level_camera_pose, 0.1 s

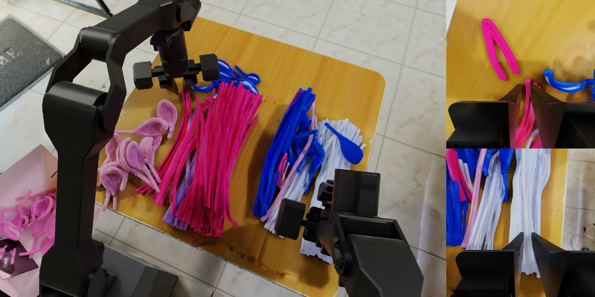R 191 582 115, 12 92 36, 96 -1 -29, 11. L -104 611 443, -1 100 0, 99 1 16, 12. Camera 626, 0 91 42, 100 0 0
R548645279512592536596499471011 L474653361499600500599501516012

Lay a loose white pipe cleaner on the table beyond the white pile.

L474654360499600500599501516012
